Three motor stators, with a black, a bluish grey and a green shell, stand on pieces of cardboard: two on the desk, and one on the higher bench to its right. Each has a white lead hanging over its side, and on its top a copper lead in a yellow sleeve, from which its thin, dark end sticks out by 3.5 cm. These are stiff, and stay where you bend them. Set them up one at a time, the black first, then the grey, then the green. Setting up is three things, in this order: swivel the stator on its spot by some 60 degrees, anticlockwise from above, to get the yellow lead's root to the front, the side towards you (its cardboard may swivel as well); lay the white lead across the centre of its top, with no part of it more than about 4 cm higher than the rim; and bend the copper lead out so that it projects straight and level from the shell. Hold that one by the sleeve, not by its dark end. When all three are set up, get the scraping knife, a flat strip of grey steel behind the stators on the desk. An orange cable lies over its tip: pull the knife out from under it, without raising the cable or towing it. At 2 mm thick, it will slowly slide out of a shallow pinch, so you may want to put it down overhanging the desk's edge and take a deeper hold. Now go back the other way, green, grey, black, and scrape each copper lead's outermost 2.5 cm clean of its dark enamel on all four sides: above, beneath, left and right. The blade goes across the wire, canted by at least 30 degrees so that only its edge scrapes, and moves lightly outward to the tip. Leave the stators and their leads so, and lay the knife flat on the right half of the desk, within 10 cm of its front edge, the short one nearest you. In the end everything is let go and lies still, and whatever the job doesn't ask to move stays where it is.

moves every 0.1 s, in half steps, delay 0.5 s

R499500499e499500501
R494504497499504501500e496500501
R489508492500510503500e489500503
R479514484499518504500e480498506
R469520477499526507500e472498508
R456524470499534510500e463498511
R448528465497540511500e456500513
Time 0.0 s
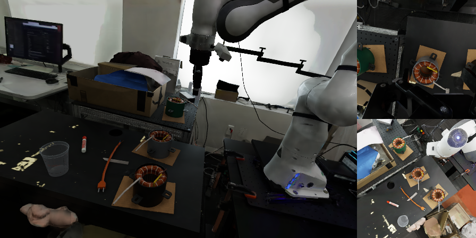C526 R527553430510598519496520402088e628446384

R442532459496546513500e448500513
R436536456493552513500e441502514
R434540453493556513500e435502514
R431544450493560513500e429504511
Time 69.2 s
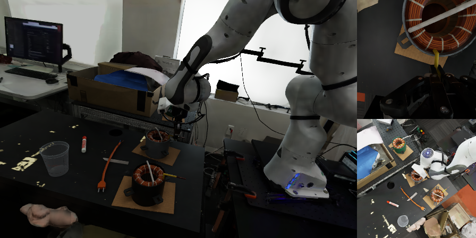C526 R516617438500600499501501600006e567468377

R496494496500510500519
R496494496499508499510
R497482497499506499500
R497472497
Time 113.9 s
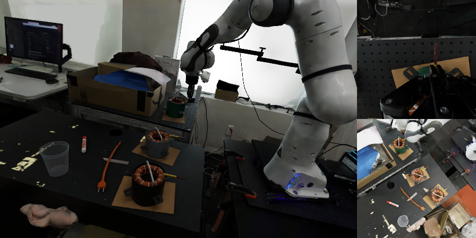C526 R535595512515598510477513404006e576470417

R506442497501504493500
R503426492500504494500
R504404487499504499508
R506388486497504503508
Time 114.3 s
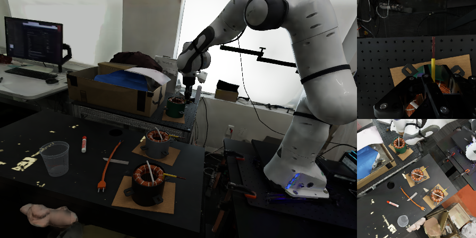C526 R533597512517598510477514404027e573472417

R511388486496504504506
R517392486494502506500
R520412486496500504500
R520430486496500504500
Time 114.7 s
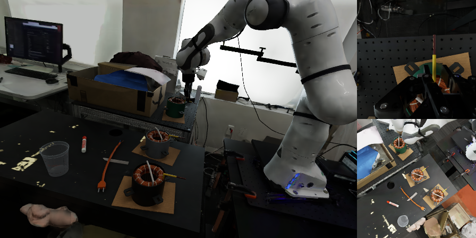C526 R531591513519598510476514404027e574471416

R521454487
R521474487
R520484489
R520490489
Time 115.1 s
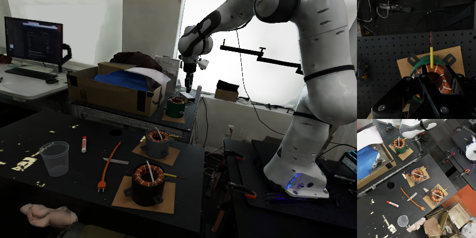C526 R530577513515599508474512404035e578466414

R520490489
R520490489
R518490490
R514490492
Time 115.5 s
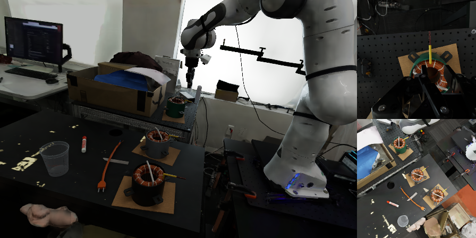C526 R530571513512599508473511404035e581464413

R510494493
R506498494
R501502496
hold
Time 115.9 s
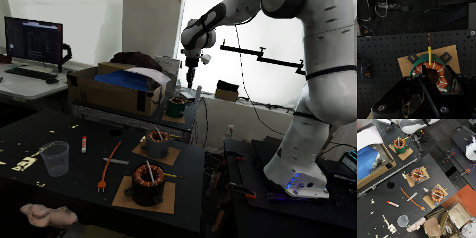C526 R531571513513599507473510404035e582463413

hold
R496502501
R496500501
R496500501
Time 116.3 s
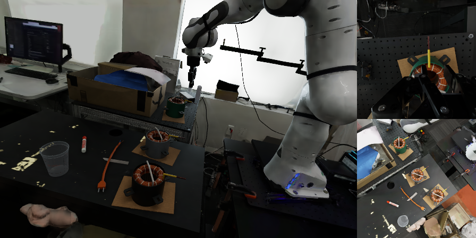C526 R533570512513599507474510404035e583462412

R496500501
R497500503
R497500503
R499500504
R499500504
R499500504
R499500504
R499500504
hold
R496504499500496500500e497502500
R486510489499486499500e497502500
R470518473496472499500e497502500
R452528455493456499500e497502500
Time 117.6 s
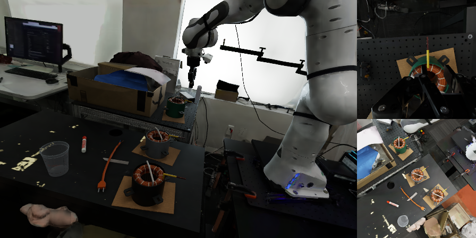C526 R532570511513599507474510404035e583462412

R436538436489440500500e497502500
R428544422487426501500e499502501
R421546409486414503500e500500500
R417544397486406503500e501498499
R414538385484400504500e506496497
R414532377484396504500e507494496
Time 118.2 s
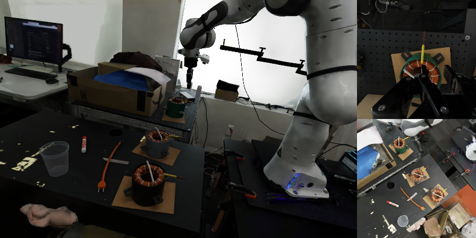C526 R527572507513599507489508401035e583462411

R417524374486394506500e510492493
R425516374487396507500e513490493
R434510377489400508500e514488492
R444506384492408508500e516486490
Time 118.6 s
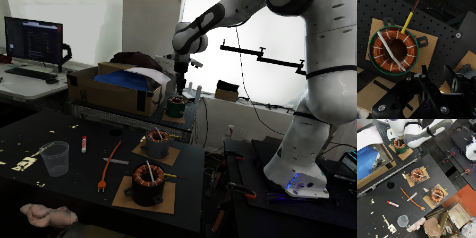C526 R513579493510599505532502405035e581463411

R455502395494416508500e516486490
R465500411494428508500e516488493
R479498431494444506500e514490494
R493498456496462504500e513492499
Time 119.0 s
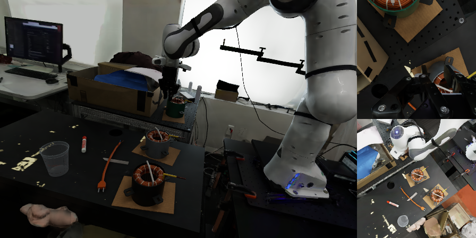C526 R498583473506600503576497435035e580463410

R503498480497478503500e511492500
R508498494499490501500
R511498500
R511498500
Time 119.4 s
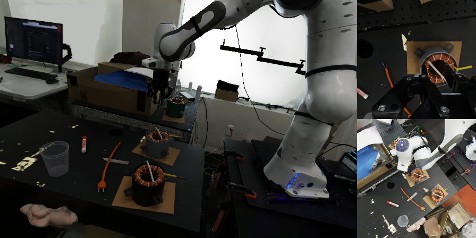C526 R489584456501600501596499473035e581462408

R511498500
R511498500
R510498499
R507498499
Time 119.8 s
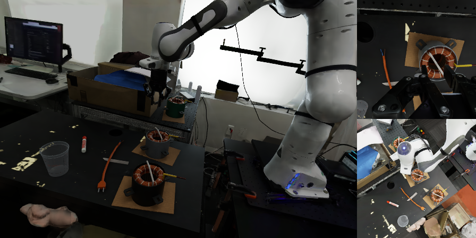C526 R487584452500600500599500484035e581462408

hold
hold
hold
hold
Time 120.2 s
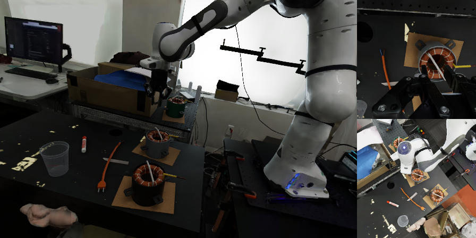C526 R488584453500600500599500485035e582461408

hold
hold
hold
hold
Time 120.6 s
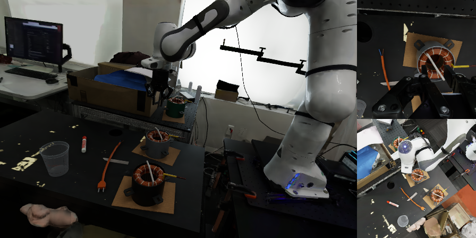C526 R489584453500600500599500485035e583461408

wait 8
R496508496499494499500e494504503
R490528482500478494500e483514511
R482558459499456487500e466530523
R475590435500432480500e448552538
R465616417499410476500e432574554
R452628404494394475500e422596566
R438628398492382477500e419616578
R425620399489378483500e424630585
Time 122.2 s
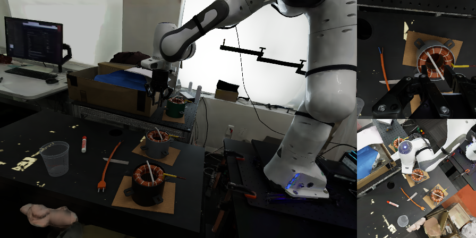C526 R488585451500600500600499491035e582462409

R411604405486378491500e432642588
R400582416486386500500e445648586
R390560435484396507500e457648582
R386538456487408513500e469644576
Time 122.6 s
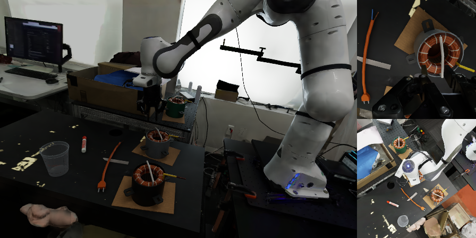C526 R485600435510599501593490536035e575469414

R388522479489424517500e479636566
R400512498491440517500e487622555
R419508513494458514500e491602542
R443508520497474508500e493580530
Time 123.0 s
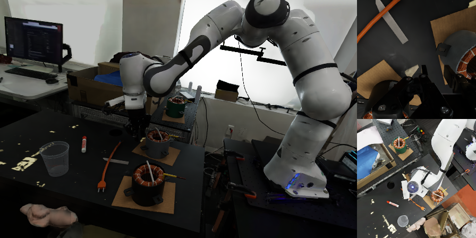C526 R474613417513599502553491585035e566485424

R466512520500486503500e493556516
R483512517503494500500
R490512516
R496510516
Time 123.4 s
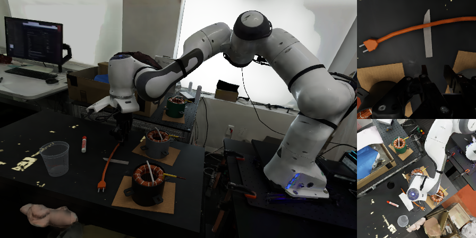C526 R459615410503600500515500599035e564500433

R497508517506500497500
R497508517506500497500
R497508514
R497508508
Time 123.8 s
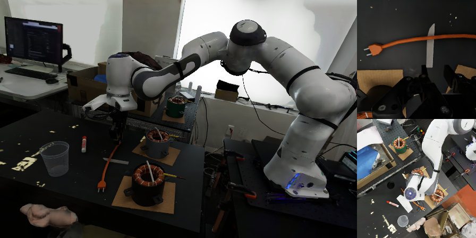C526 R454615411499600497506503600035e564507436

R497506503
hold
hold
hold
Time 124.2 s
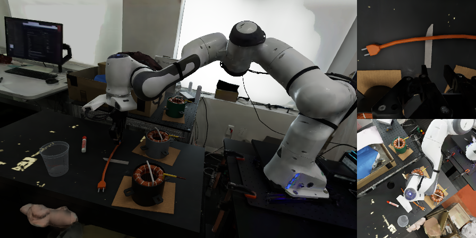C526 R454615412500600499506501600035e564508436

hold
hold
hold
hold
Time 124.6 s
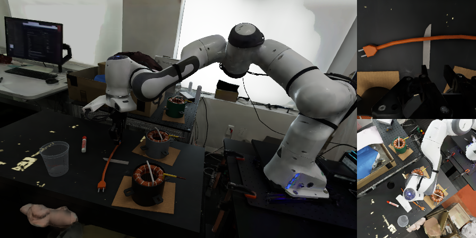C526 R454616413500600499506501600035e563509436

hold
hold
hold
hold
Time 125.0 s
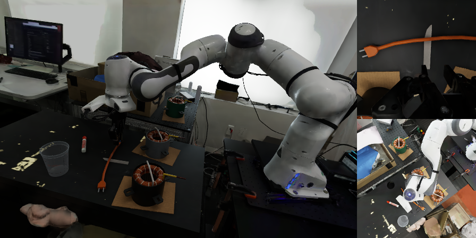C526 R453616412500600499506501600035e563510436

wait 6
R501510501
R501522501
R501544501
R497562497
R493578493
R486588489e484572501
R482592487496500504500e486580503
R480588486494500506500
R480570486492500506500
R480556486492500506500
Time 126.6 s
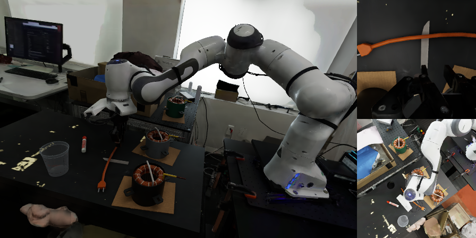C526 R455621414502600501506499600035e562511436

R479548487494500506500
R480536489494500506500
R482534487494498506500
R483532489494498506500
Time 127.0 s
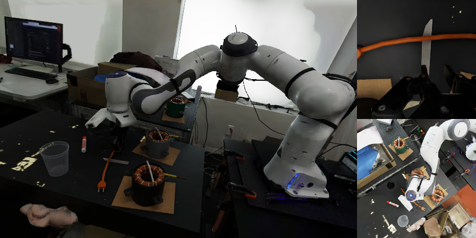C526 R456632414503600503505497600035e561518436

R483532489497498506500
R484532490497498506500
R483530489496498504500
R484528487494498506500
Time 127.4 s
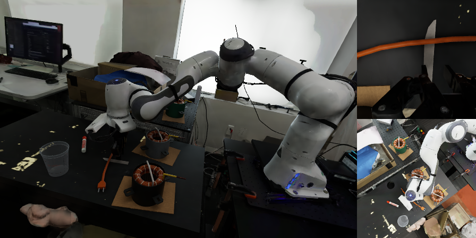C526 R456637414503600501506498600035e560522435

R484526490494498506500
R486524489494498506500
R487524490494498506500
R486524489494498506500
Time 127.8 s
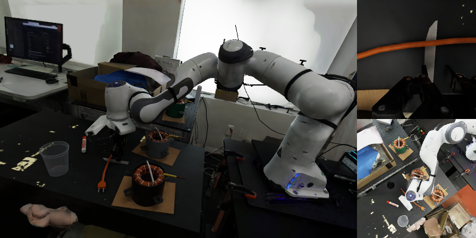C526 R455640414503600502506498600035e559524435

R486522489494498506500
R486522489496498504500
R486520489497498506500
R486520489497496506500
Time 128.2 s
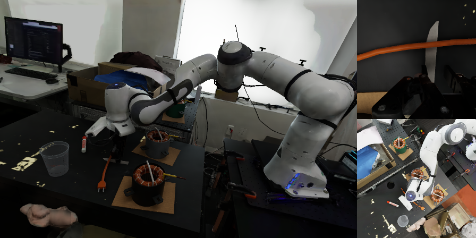C526 R455641414503600501506498600035e559525434

R486520489497498506500
R486518489494498506500
R486518489494498506500
R487518490494498506500
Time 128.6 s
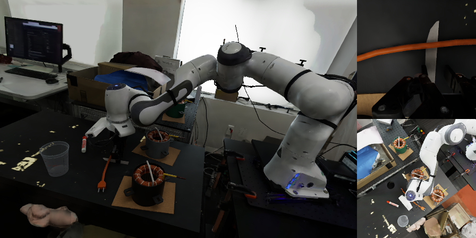C526 R455642414503600501506499600035e559526434

R490516490496498504466
R493512493497498503466
R497512494499498501469
R501512499497498500479
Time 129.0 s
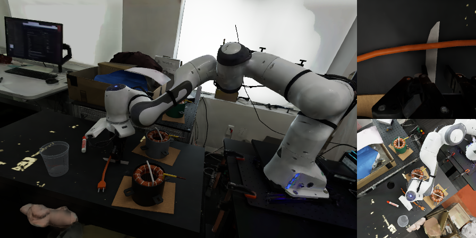C526 R455643413502600502506498600035e559526434

R501512501499500499483
R501512501499500499483
R503512503499500499483
R504512501
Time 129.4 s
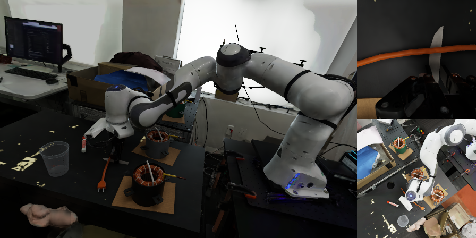C526 R453643412500600500505500600020e558527434

R504512501
R506512500
R506512500
R506512500
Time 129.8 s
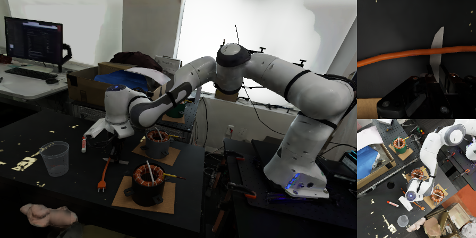C526 R453643412500600500505500600018e558527434

R506512500
R506512500
R506512500
R506512500
R506512500
R506512500
R506512500
R506506500
R506498500
R510496499
R513492499
R524492499
R534492497
R551492497
R566492496
R582492494
R593492494
R500500500500500500490
R500500500
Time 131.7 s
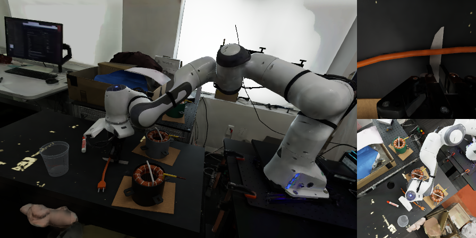C526 R453643412499600500504500600018e559527434

R497498500
hold
hold
hold
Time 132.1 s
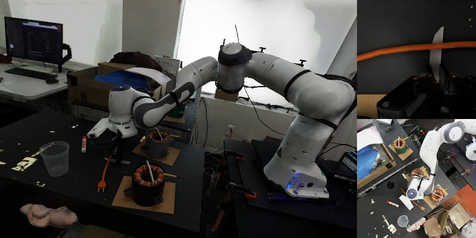C526 R455643412498600499504501600018e561527437

hold
R504494499501500496490
R504492499501500493490
R504490499501500493490
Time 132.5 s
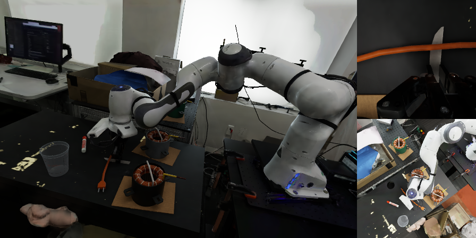C526 R455643413497600499504501600018e561527436

R504488499501500493490
R507488499501500493490
R508488497501500493490
R510488499499500493490
R511488497499500493490
R511488497499500493490
R511488497499500493490
